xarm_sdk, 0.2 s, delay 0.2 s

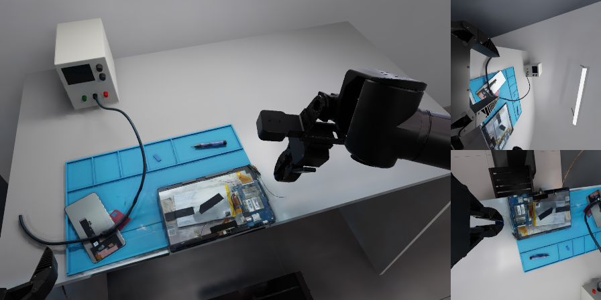R 540 -169 63, 18 25 -95, 97 -20 14, 8. L 475 328 149, 92 -27 -27, -29 -96 -2, 94. Camera 153 81 659, 63 -19 -76, -29 -96 0
right.set_servo_cartesian([540.3, -169.4, 63.4, 171.8, -16.1, 80.7])
right.set_gripper_position(71)
left.set_servo_cartesian([475.3, 327.5, 149.5, -175.5, -74.4, -21.2])
left.set_gripper_position(850)

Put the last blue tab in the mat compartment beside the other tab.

right.set_servo_cartesian([599.6, -71.8, 63.7, 170.0, -35.4, 62.8])
right.set_gripper_position(0)
